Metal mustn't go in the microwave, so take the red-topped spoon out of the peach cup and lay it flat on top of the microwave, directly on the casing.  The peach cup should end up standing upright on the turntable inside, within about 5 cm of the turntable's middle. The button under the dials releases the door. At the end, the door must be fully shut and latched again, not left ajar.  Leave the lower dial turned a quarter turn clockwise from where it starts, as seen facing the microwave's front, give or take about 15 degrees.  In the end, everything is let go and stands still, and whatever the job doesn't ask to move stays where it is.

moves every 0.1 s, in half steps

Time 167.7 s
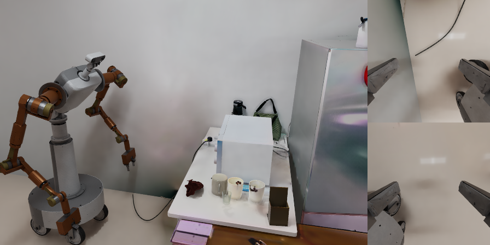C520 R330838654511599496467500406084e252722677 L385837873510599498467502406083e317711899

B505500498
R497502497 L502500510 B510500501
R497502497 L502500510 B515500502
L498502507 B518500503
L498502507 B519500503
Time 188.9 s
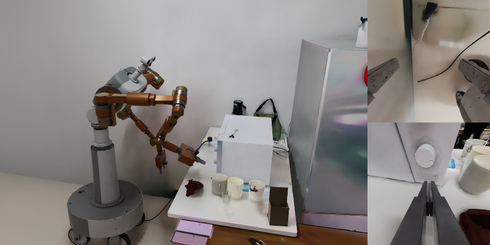C520 R530718665589545498498500400000e492620621 L454837862510599499478502402083e383711879

R516518500
R531536501
R544548502
R544550502
R544548502
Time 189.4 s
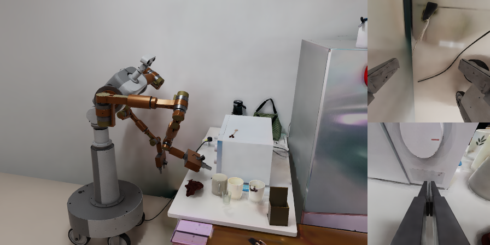C520 R539728665589545498497500400000e493626622 L454837862510599499478502402083e383711879

R537536499
R530520497
R524508496
R518502496
R514500497
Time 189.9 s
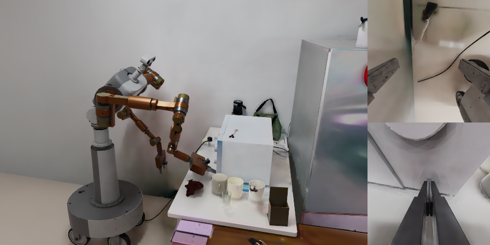C520 R546733665589545498498500400000e493629622 L454837862510599499478502402083e383711879

R512498497
R508500498
hold
hold
hold
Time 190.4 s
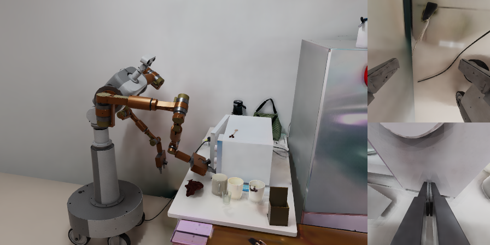C520 R546733665589546498498500400000e493629622 L454837862510599499478502402083e383711879

hold
hold
R485492499
R471486499
R447466500499498502500
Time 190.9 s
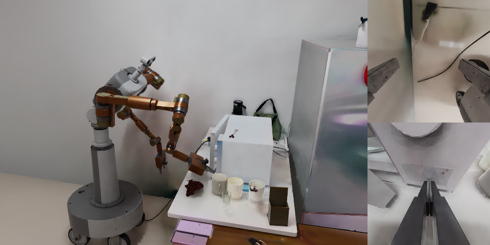C520 R541731665589546499499500400000e492626621 L454837862510599499478502402083e383711879

R426448501497496507500
R443414503490490519500
R470384505484484528500
R491362506481478531500e420294459
R497362507477472534500e393290472
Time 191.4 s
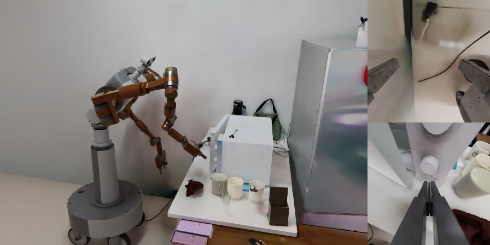C520 R530706666575567502515486402000e481591616 L454837862510599499478502402083e383711879

R514358507471462536500
R524358505464454537500
R524392507470462528500
R532408515480466519500e446450498
R525440519490478511500e478498452
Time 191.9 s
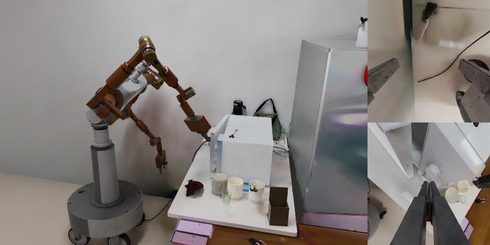C520 R534681667554584504551471419000e459557624 L454837861510599499478502402083e384711879

R525442510485474516500e495520437
R516448508484472518500
R529448528481462525500
R549444548472448529500
R564472569477452524500
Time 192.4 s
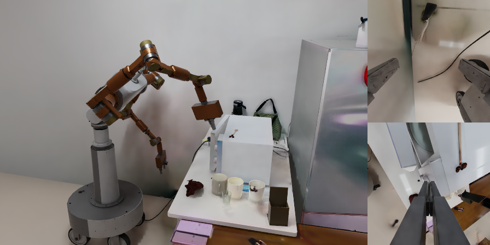C520 R544667674534594502582471451000e464565618 L455837861510599499477502403083e384711879

R566502583484456520500
R546532555490472511500
R520560530495488505500
R509558512499494502500e531540507
R503556503e523536494
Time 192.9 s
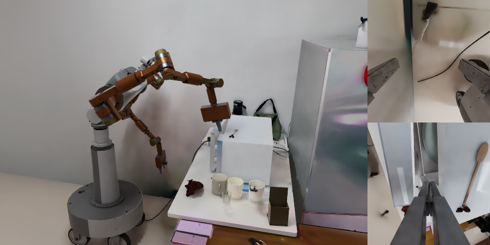C520 R552677686526597501592476470000e478577629 L454837862510599499478502402083e383711879

R500546500
R500536500
R500518500
R500506500
hold
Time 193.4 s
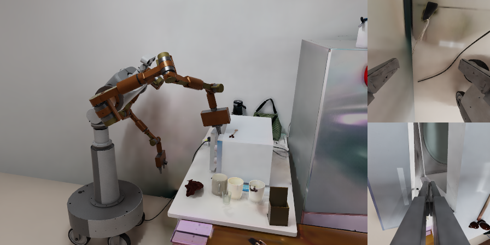C520 R552683686526597501592476470000e480580629 L454837862510599499478502402083e383711879

hold
R488500503
R475502508
R460502513502512500500
R451500520504522501500
R430498535509536502500
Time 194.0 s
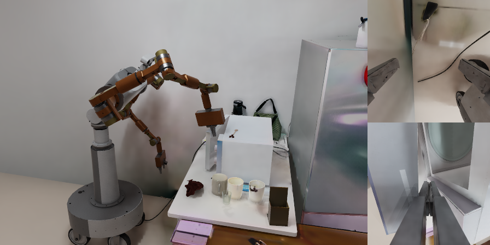C520 R543685689525597500587478457000e478576632 L454837862510599499478502402083e383711879

R410498546515552501500
R403500558512548499500
R405498569510540500500
R408498581510538500500e480470564
R415500584510538500500e482478570
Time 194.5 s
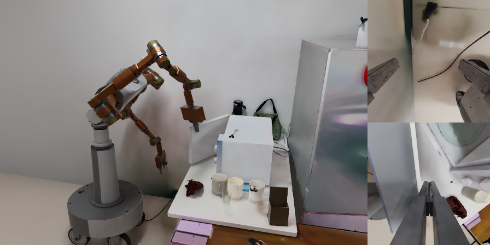C520 R518685707525597500560485421000e471565646 L454837862510599499478502402083e383711879

R425500592510538500500
R429500599510540500500
R441500596510536500500
R449500596508534500500e490506578
R467500569506524501500e503516547
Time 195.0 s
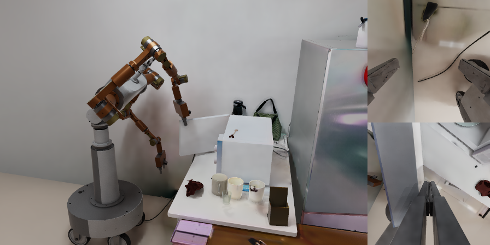C520 R502684732526597501529493405000e465562667 L454837862510599499478502402083e383711879

R483502539504512501500
R493500516502506500500
R497500505
hold
hold
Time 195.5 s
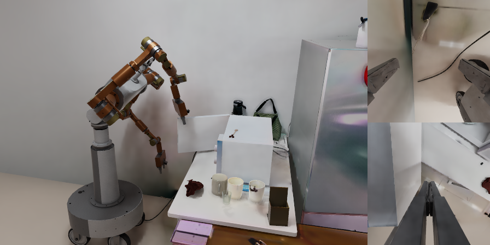C520 R500684736526596501525494403000e466563670 L454837862510599499478502402083e383711879

hold
R507502486
R512504473
R523508441500502500500
R531512415500504498500e523506423
R530514407501510494514e514500427
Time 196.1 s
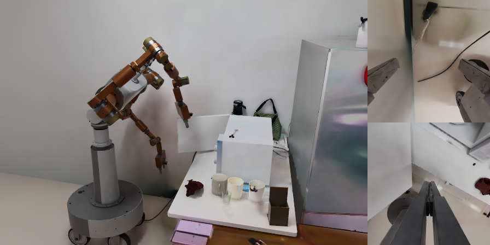C520 R506686722528596500523494403004e468562660 L454837862510599499478502402083e383711879

R522516411504514489513
R516516412502516483522
R513518409502520481517
R512518409504522481522e479478489
R513518409504522481518e484484492
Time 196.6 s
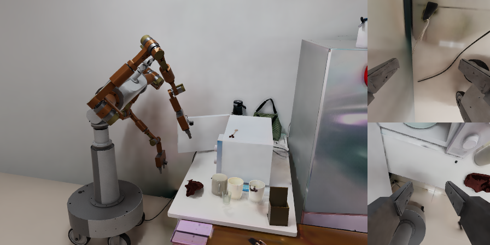C520 R509692698542591497502495400046e464557654 L454837862510599499478502402083e383711879

R514518412502520481522
R516518410502518481517
R518516411500518484522e512508483
R520516411500518484517e526520463
R526518401500520482505
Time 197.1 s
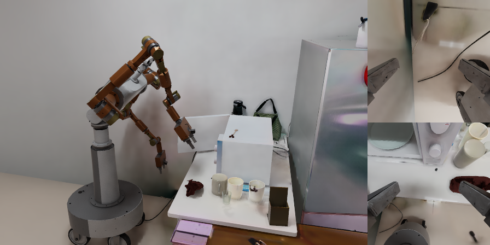C520 R515695674556582489483499401084e465558650 L454837862510599499478502402083e383711879

R532518392497520480500
R540516384495520479500
R546516374495522479500e542552416
R554518378495520481500e539558404
R558520378494520483500
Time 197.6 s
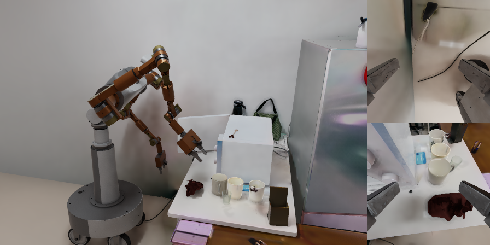C520 R527700642567569474464499407084e474570633 L454837862510599499478502402083e383711879

R568532396495516487500
R582542411496512491500e530570425
R583550433499506496500e527570430
R581554450
R557538470
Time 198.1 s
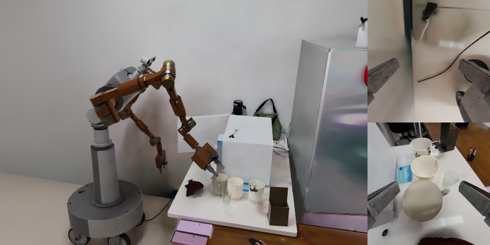C520 R548710623569564467457500410084e480585619 L454837862510599499478502402083e383711879

R533522482
R515512492
R503504497e502508489
Re500506490
hold
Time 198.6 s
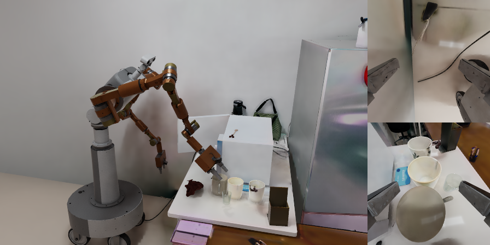C520 R551712621569565467457500410084e482588618 L454837862510599499478502402083e383711879

hold
hold
R513508501
R525516500
R538528495
R545536491
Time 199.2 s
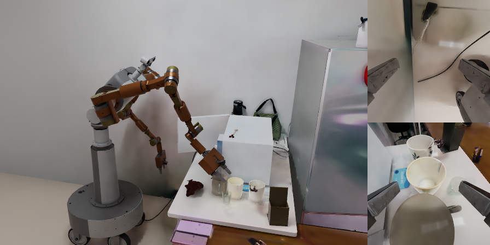C520 R557716620569564467457500410084e484592618 L454837862510599499478502402083e383711879

R540538486
R533534484500500498500e513542487
R528528487e508538484
R524524488
R522520489
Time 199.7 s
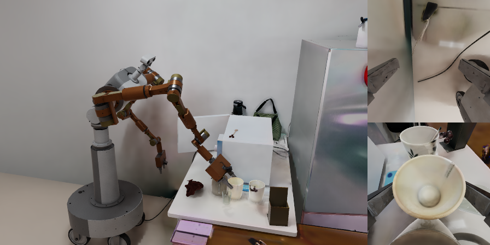C520 R565724617570564467457500410084e487601617 L454837862510599499478502402083e383711879

R518518490
R509510494
hold
hold
hold
R500500500500500500495
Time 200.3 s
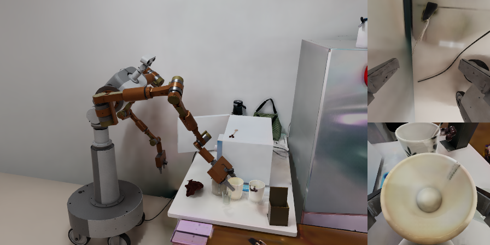C520 R567726616570564467457500410083e488603617 L454837862510599499478502402083e383711879

R500498500500500500495
R500500500500500500490
R500500500500500500490
R500500500500500500490
R500500500500500500495
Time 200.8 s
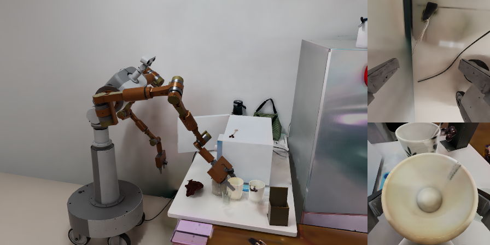C520 R567726616570564467457500410079e488603617 L454837862510599499478502402083e383711879

R500500500500500500495
R500486500500500500495
R498472500500500500505
R496442501
R496414501
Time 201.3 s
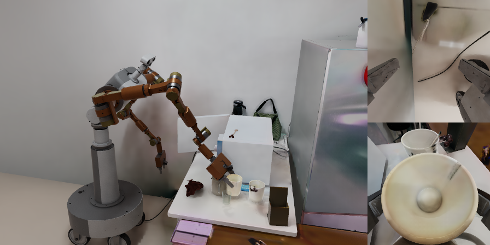C520 R565719617569565468457500410079e485597616 L454837862510599499478502402083e383711879

R500400500
R498400500e455432474
R498430500e465458473
R498458500
R500478500
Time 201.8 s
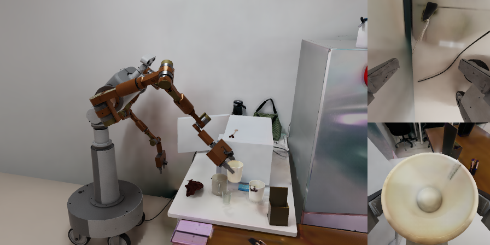C520 R565701617569565468457500410079e477584613 L454837862510599499478502402083e383711879

R502492500
hold
hold
R487500505500498500500
R474498510500496502500
R440498523500492502500
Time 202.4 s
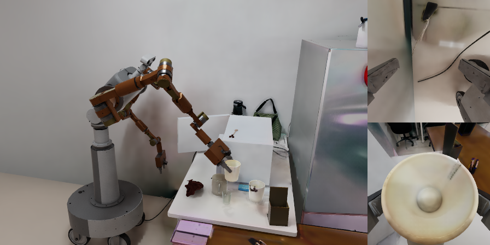C520 R560701619569565469460500408079e476582611 L454837862510599499478502402083e383711879

R411498533500490502500
R390496540501486504500
R379494545501484504500e466488452
R383496561500484502500e481504461
R392500573502486501500
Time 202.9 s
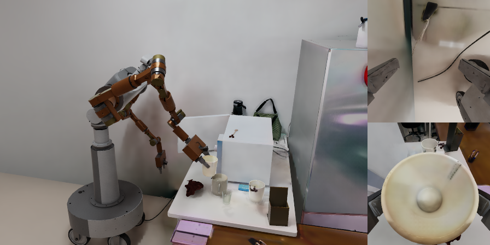C520 R531700631571567478471500404079e471579606 L454837862510599499478502402083e383711879

R419506599500484500500
R444510618499486496500
R480512628499488494500e565552583
R507518636498490492500e568564592
R522522631500494492500
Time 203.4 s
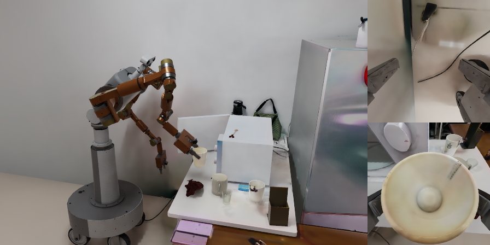C520 R523702662576563485481500402079e482588624 L455837861510599499478502403083e384711879

R529522635498494492500
R531520635498494492500
R528522631498494492500e532562595
R536520631498494490500e524566589
R542520628500494492500
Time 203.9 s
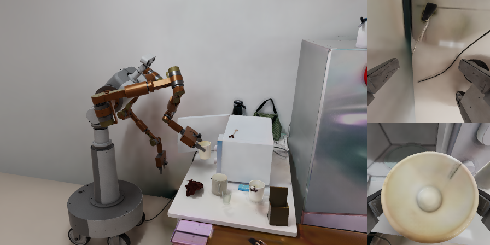C520 R533707696582556488485500401079e491603651 L455837861510599499478502403083e384711879

R563518614500496492500
R582518601499498494500
R599516567499502496500e511560520
R611514535e513562495
R621510508502506500500
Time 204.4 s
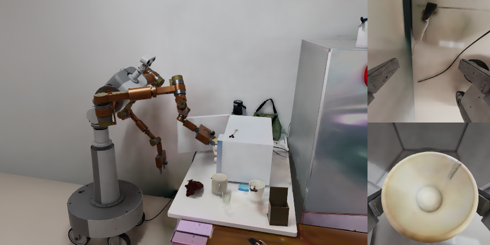C520 R558711716584553488486500401079e494617661 L455837861510599499478502402083e384711879

R624506493500508500500
R615506489500508500500
R600508490e505550497
R578508491e504544493
R551512492503502503500
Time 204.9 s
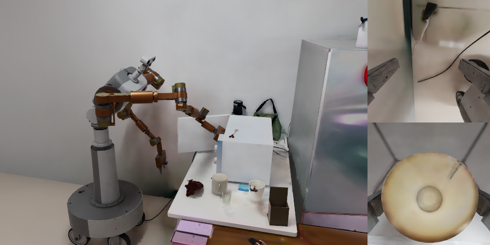C520 R584713713583553484481500402079e495627661 L455837861510599499478502402083e384711879

R545510489501500506500
R539510493
R527512493501500506500
R512514497502500508500
R504508499
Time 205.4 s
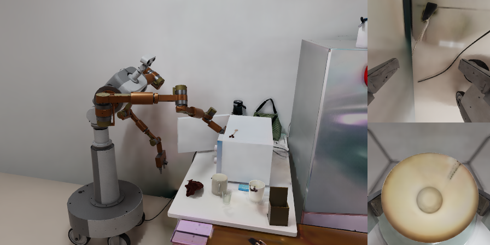C520 R592714712581557485482500402079e495630661 L455837861510599499478502402083e384711879

hold
hold
hold
R500502500500500500514
R500502500500500500505
